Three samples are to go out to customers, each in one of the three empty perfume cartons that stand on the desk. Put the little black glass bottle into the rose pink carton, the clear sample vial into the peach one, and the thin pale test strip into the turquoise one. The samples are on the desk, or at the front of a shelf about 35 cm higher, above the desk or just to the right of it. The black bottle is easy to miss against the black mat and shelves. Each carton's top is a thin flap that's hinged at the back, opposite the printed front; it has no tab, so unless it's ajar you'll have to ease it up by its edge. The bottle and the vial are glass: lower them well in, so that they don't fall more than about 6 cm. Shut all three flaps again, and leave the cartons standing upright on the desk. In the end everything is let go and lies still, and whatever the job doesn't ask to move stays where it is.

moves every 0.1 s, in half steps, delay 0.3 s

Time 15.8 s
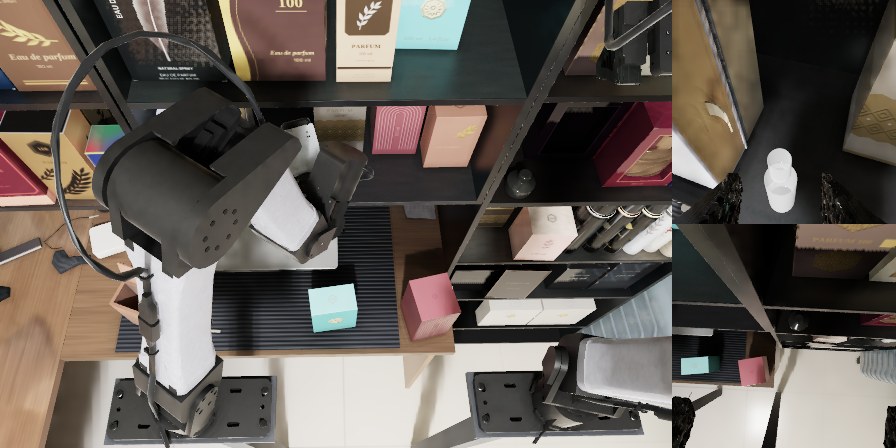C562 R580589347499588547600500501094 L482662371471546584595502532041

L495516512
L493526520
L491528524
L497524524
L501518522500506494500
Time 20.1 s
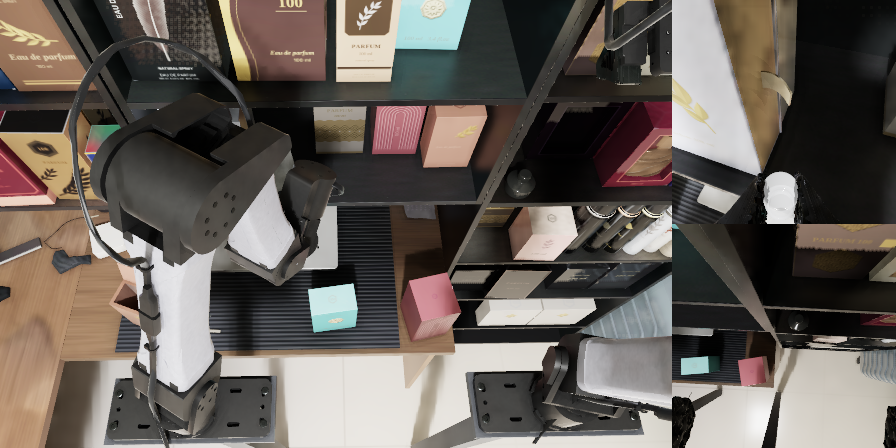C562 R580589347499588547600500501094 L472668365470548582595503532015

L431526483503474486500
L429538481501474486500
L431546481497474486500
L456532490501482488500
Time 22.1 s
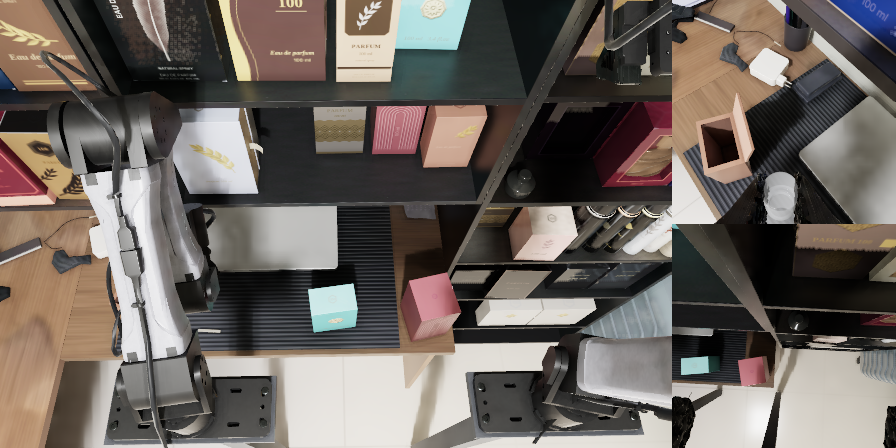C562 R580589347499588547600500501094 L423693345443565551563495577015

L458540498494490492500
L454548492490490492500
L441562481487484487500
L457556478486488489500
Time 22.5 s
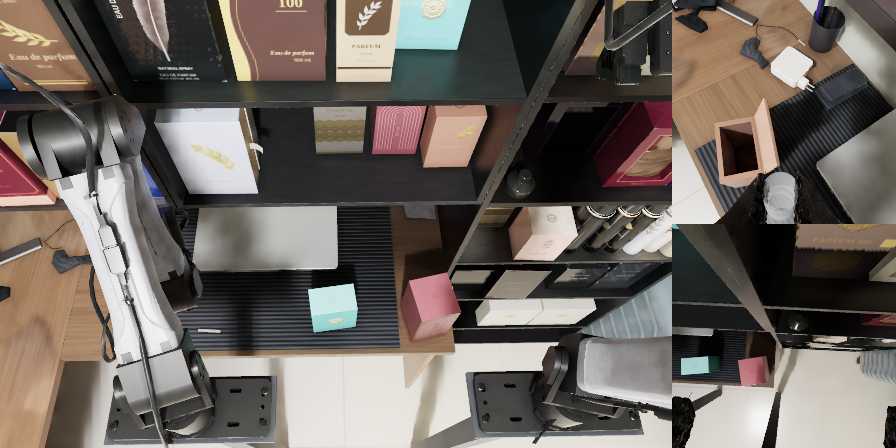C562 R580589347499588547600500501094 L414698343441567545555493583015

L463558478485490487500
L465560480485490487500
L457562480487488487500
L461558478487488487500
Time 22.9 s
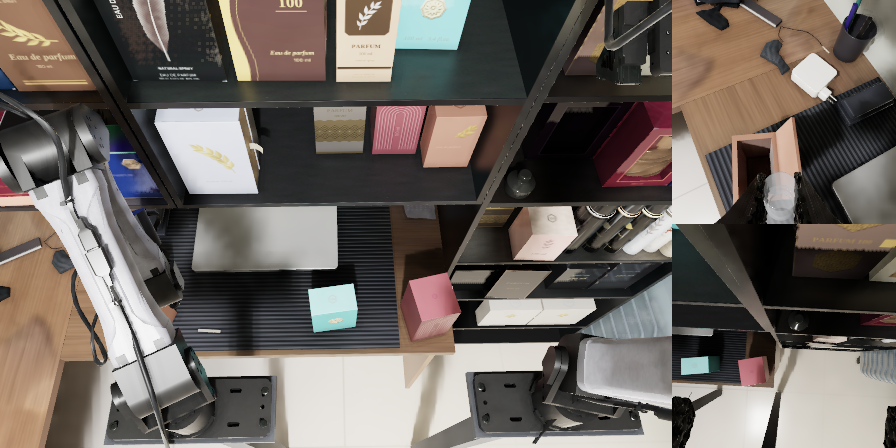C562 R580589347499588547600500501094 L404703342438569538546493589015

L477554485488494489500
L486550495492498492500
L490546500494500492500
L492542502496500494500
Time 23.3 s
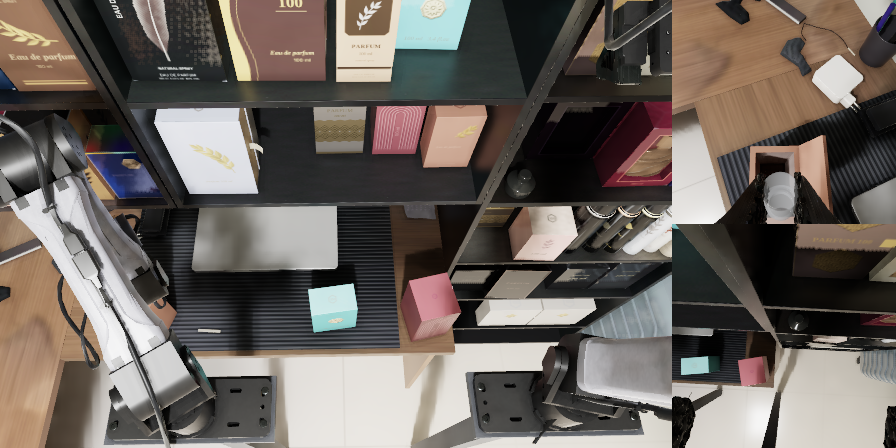C562 R580589347499588547600500501094 L395708340437571531538494592015

L492536502496500494500
L498532502
L498530504498500496500
L500530506500500498500
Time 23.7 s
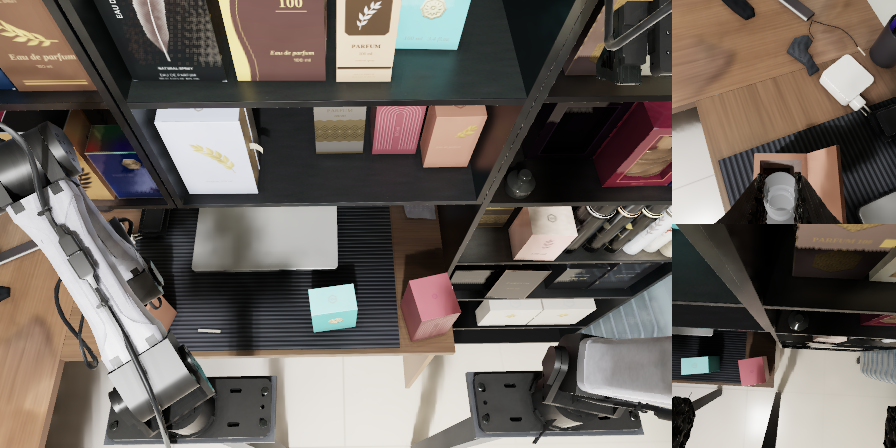C562 R580589347499588547600500501094 L392712340437572530536493593015

L498530510502500498500
L498524510
L495514512
L497508512
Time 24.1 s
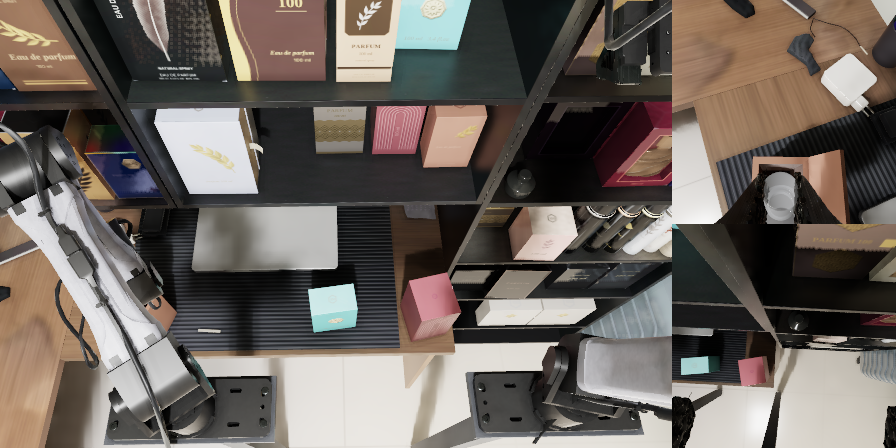C562 R580589347499588547600500501094 L391715340437572529536494593015

L498508508
L500510508
L500510508
L500508506
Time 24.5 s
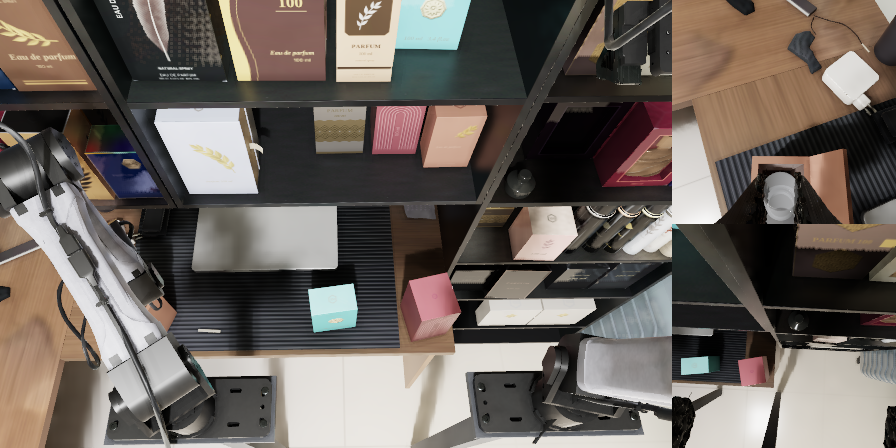C562 R580589347499588547600500501094 L391716341437572529536494593015

L500504504
L500502504
hold
hold
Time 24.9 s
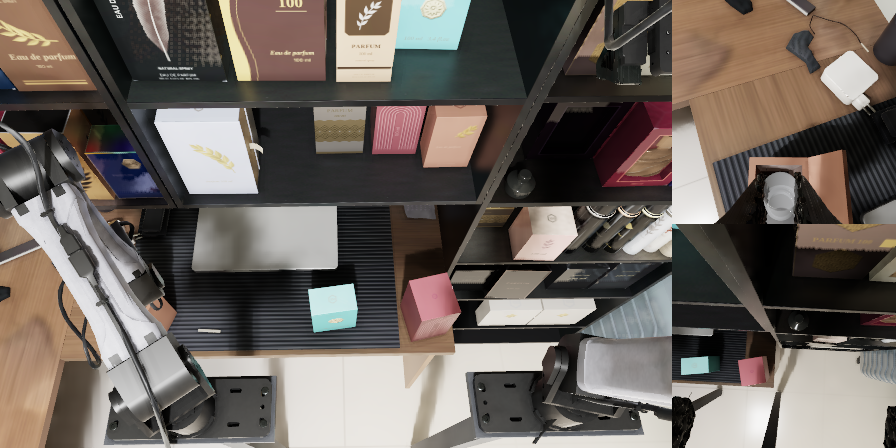C562 R580589347499588547600500501094 L391717341437572530536493593015

hold
hold
hold
L500502500498500498500
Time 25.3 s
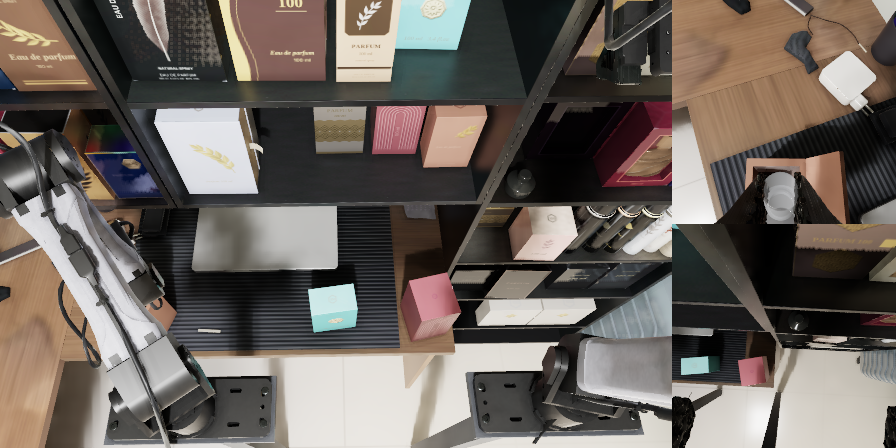C562 R580589347499588547600500501094 L391717342437572530536492593015

L500504502494500496500
L500508502490500494500
L500512500486500489500
L500512498485502487500
L500518498485502487500
L498520500486500489500
L498536500490500492500
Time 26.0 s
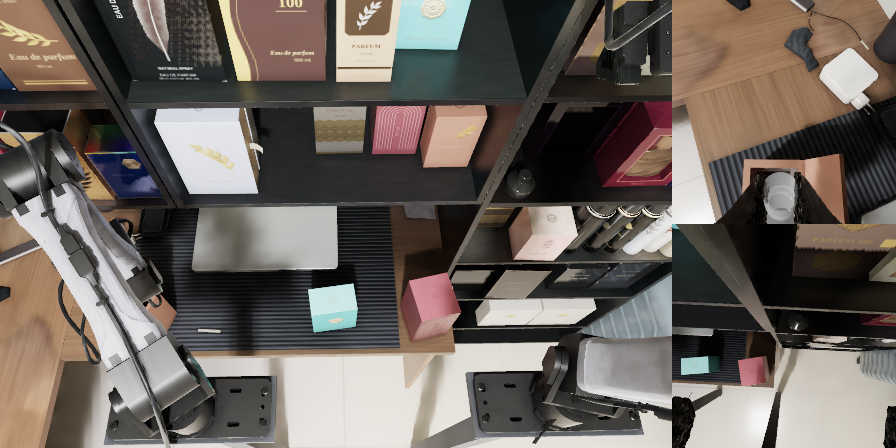C562 R580589347499588547600500501094 L390718343438573529536493593015

L502554496492500494500
L509576486490500494500
L513582479490500494500
L509558484492500496500
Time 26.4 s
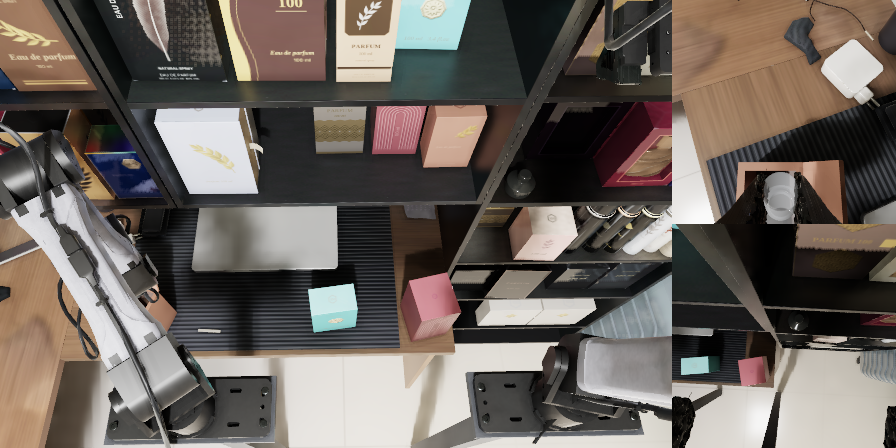C562 R580589347499588547600500501094 L389721344441576527536495593015

L502538494
L496528502
L496530502
L500528498
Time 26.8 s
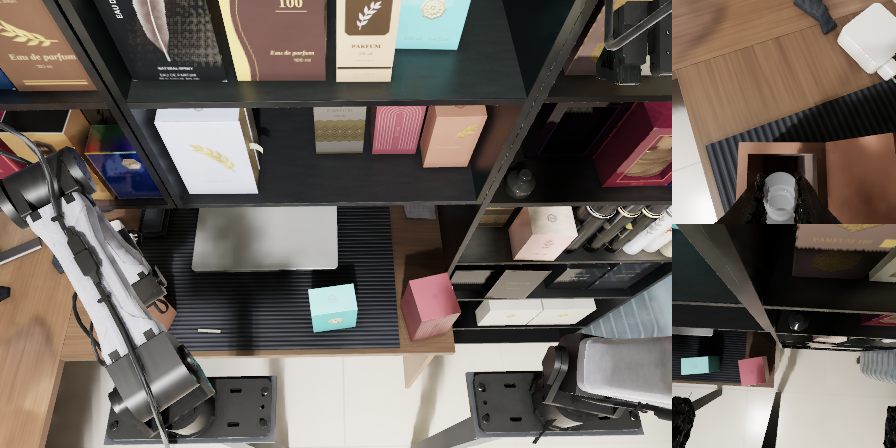C562 R580589347499588547600500501094 L391734342443579524536498593016

L502524496
L500518498
L498516498
L500516498
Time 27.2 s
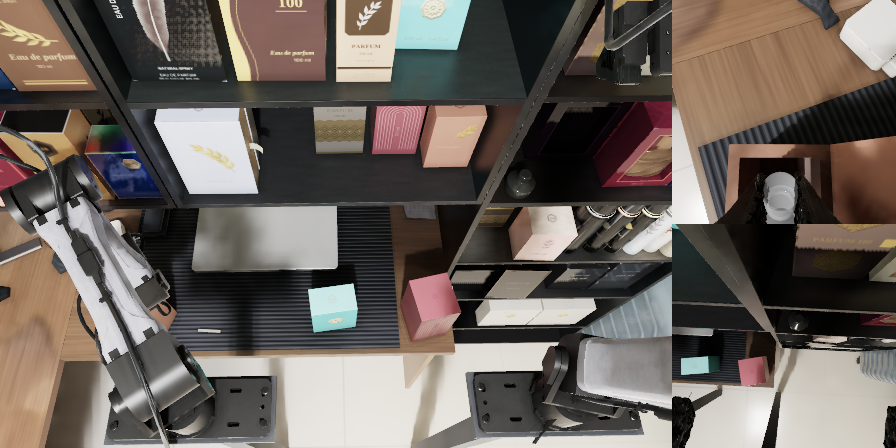C562 R580589347499588547600500501094 L391739342443579524536498593016

L500514498
L500514498
L500508498
L500506496
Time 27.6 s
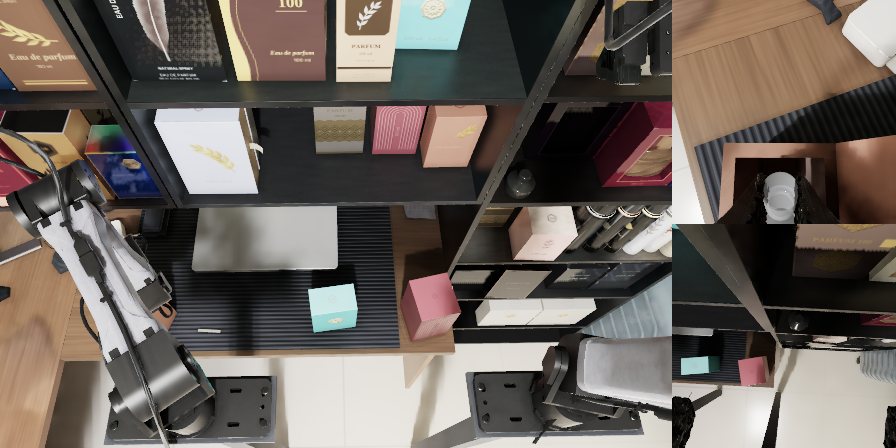C562 R580589347499588547600500501094 L391742342443579524536498593016

L500506492
L500506490
L500506490
L500504490
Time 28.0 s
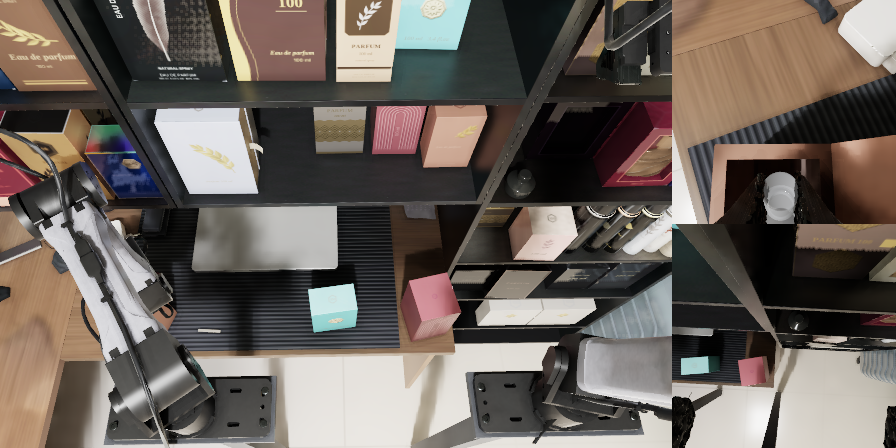C562 R580589347499588547600500501094 L391742343443578526537496593016

L500504490
L500504490
L500504490
L500504490
L500504490496498500514
L500504490496498500506
L500504492
L500504492
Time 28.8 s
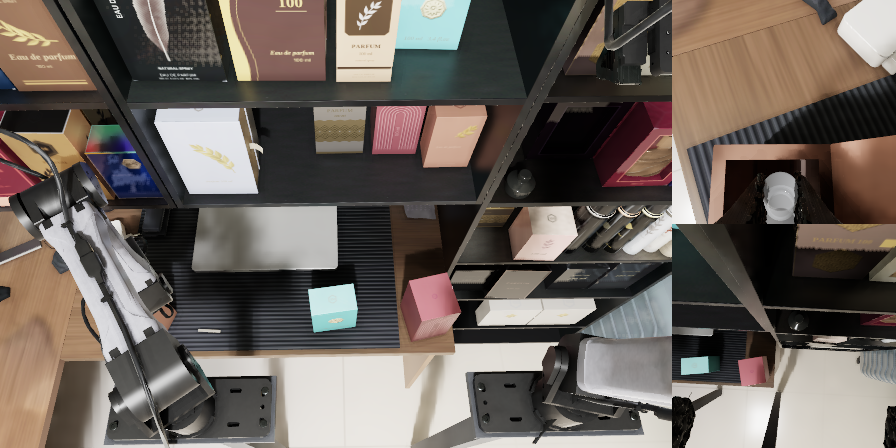C562 R580589347499588547600500501094 L391743343443578526537496593018

L500504492
L500504490
L500504490
L503504488
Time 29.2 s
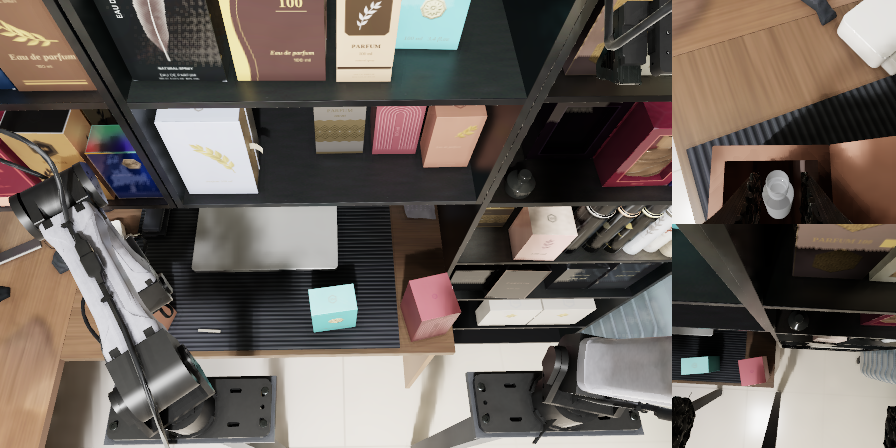C562 R580589347499588547600500501094 L390743344443578526537496593022

L502504490
L502504490
L502504490
L502504490
L502504490
L502504490
L502504490
L498494496
L494484500498500502500
L498456498498500496504
L500426496498502490500
L506390498499504480513
L505366516505506472511
L520394547510506466521
L539438556510506464516
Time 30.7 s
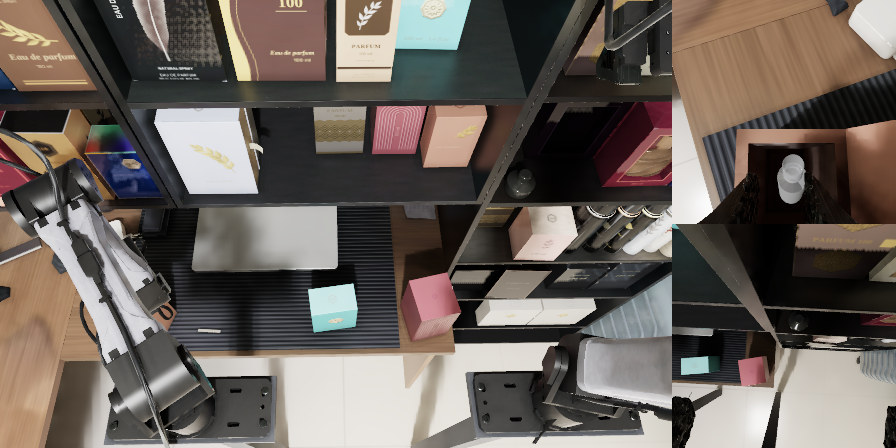C562 R580589347499588547600500501094 L392741340445580522536498593025

L558480547506504462508
L560494535504504464500
L552490545508506464507
L535482556512506465507
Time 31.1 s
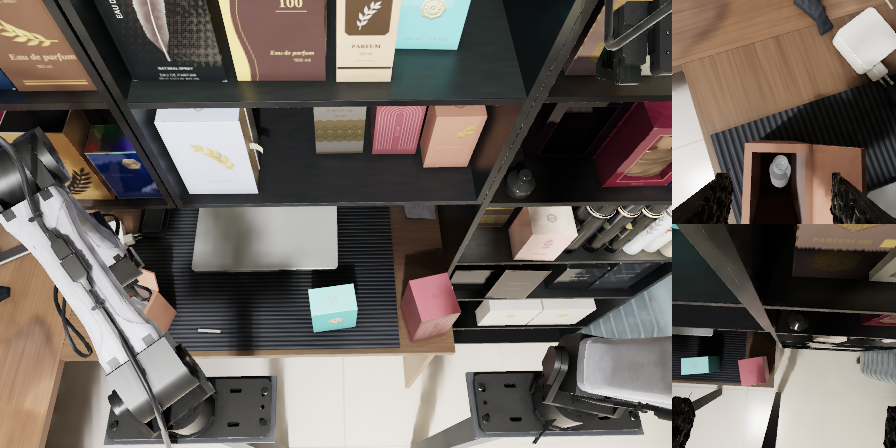C562 R580589347499588547600500501094 L391724342453586521533495594051

L525476563516506467500
L521472557515506471500
L518472543514510465500
L514472535512514455500
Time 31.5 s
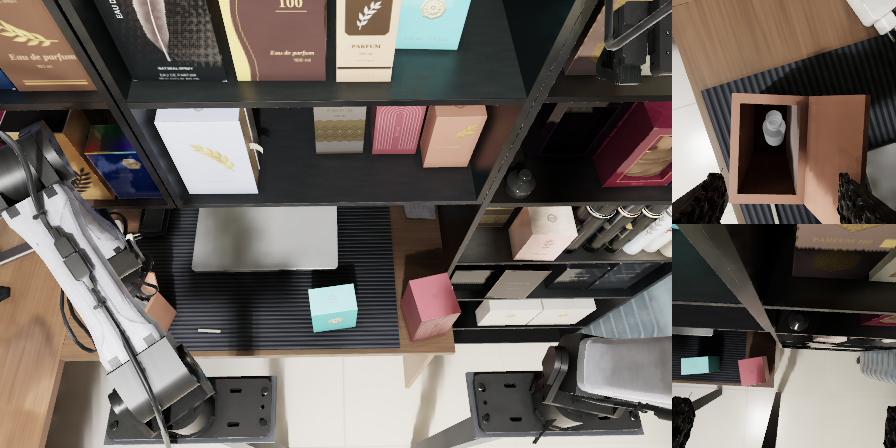C562 R580589347499588547600500501094 L397728343467593517531493595057

L505472528513516447500
L503468524515520445500
L515468523513522449500
L529472517510522454500
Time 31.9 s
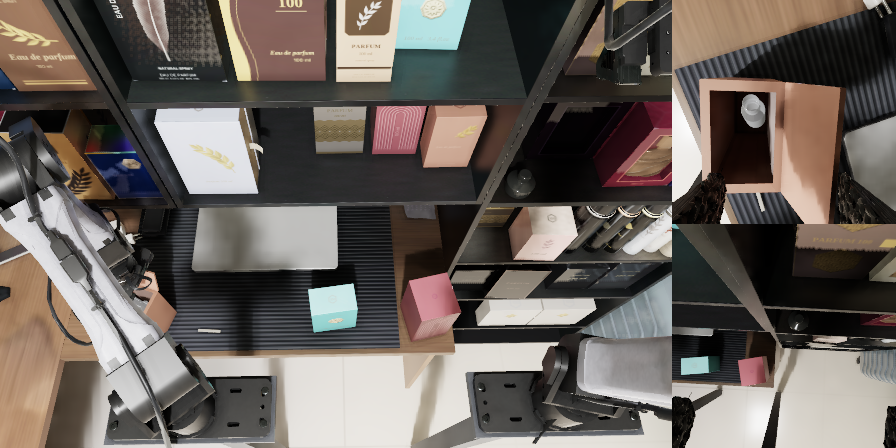C562 R580589347499588547600500501094 L399729345479596519531489594057

L537474516510520464500
L539478514509516472500
L533482512509512480500
L525480515509508484500
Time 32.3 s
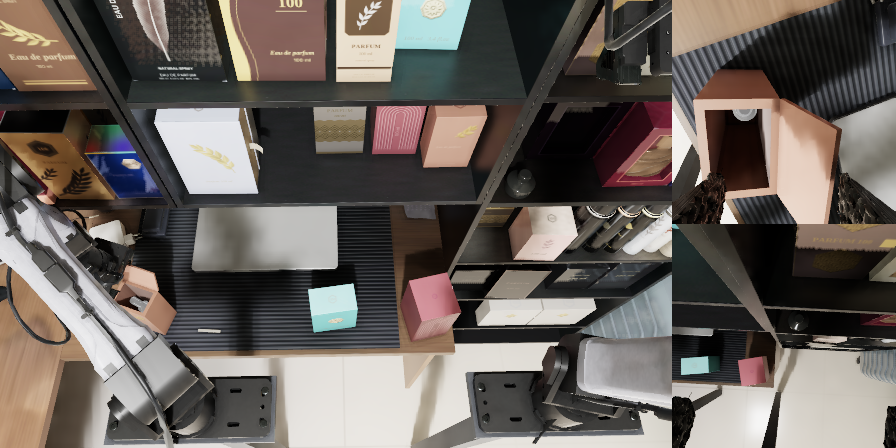C562 R580589347499588547600500501094 L394728347499598521531480593057

L519480517511506488500
L517480519511506488500
L513480519510506490500
L507482516508504494500
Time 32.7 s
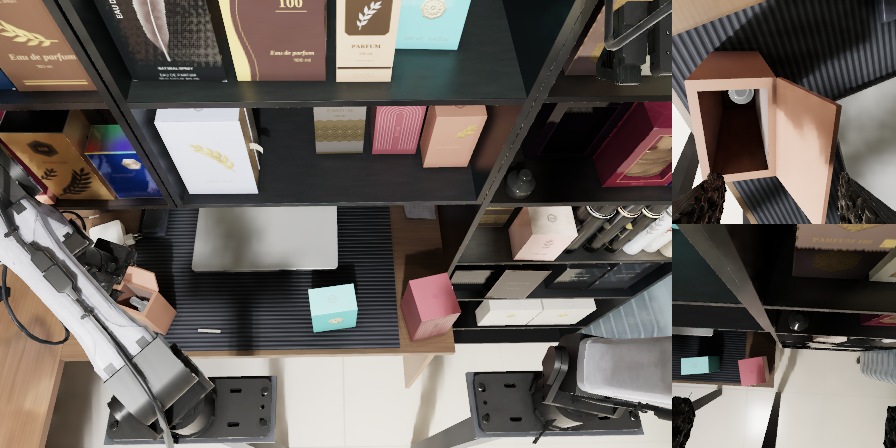C562 R580589347499588547600500501094 L397728346505598520533479592057

L499482516508502498500
L493484514506500500500
L491486512
L494490508
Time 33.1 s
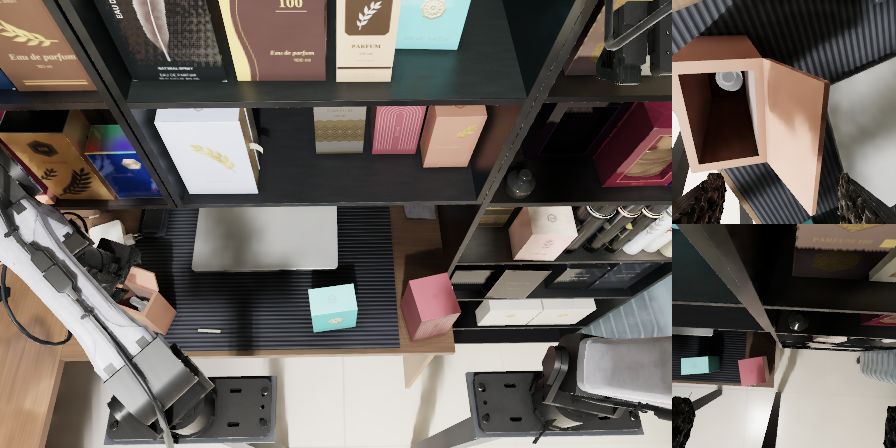C562 R580589347499588547600500501094 L400727347511597522534475591057

L496496502
hold
hold
hold
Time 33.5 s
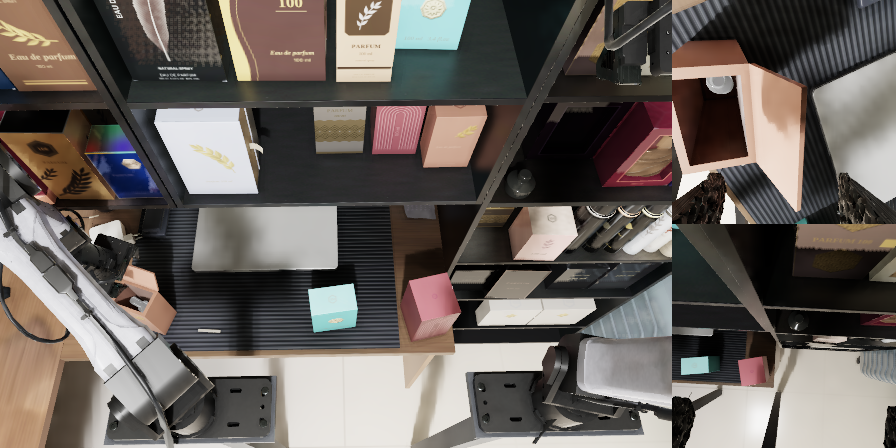C562 R580589347499588547600500501094 L399725348511596525534473590057

L500514504
L500528508
L501548512
L509570512
L518578493
L521572475494500496500
L512548469
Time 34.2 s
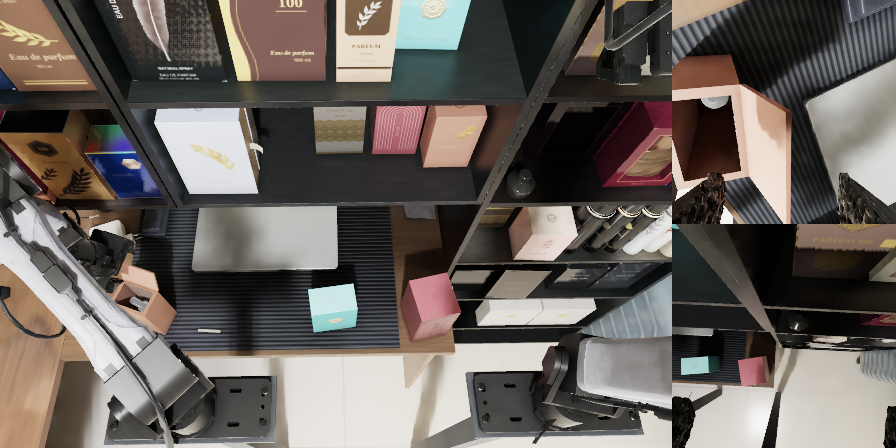C562 R580589347499588547600500501094 L396725351509596527534472590057

L499532470
L494520460
L495514446
L497516430
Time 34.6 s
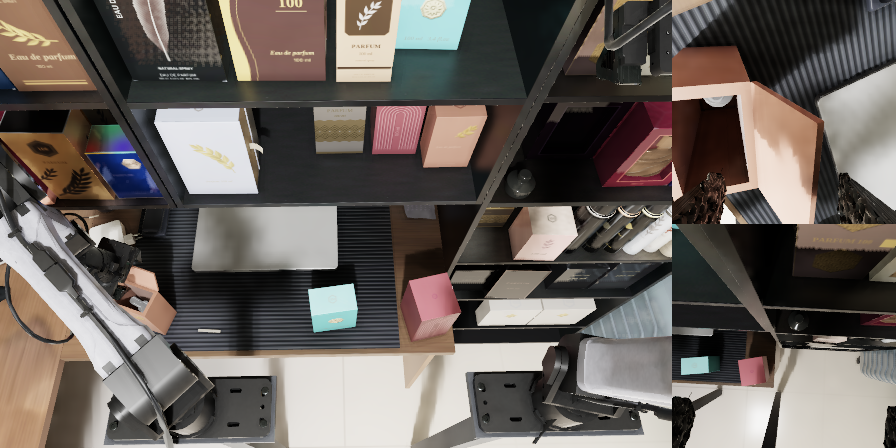C562 R580589347499588547600500501094 L398731349511596525534473590057

L492516426
L490512449
L492524460
L497534470502506502500
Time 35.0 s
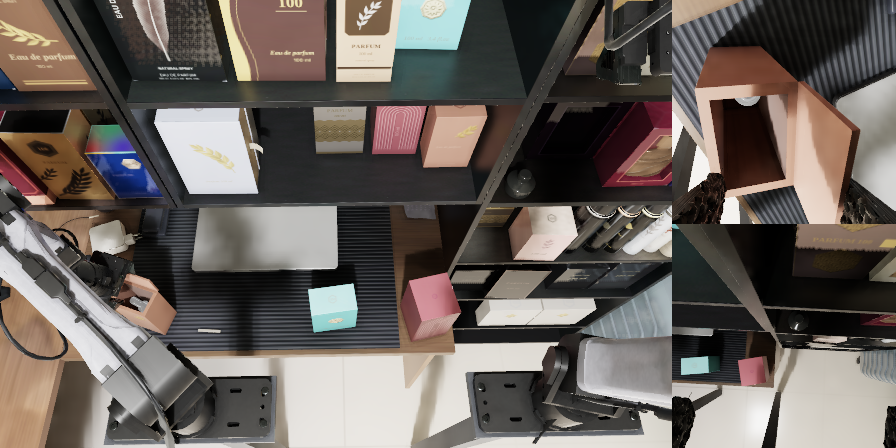C562 R580589347499588547600500501094 L395732341511596524532473591057

L499542470
L504546468
L509552474
L515552483
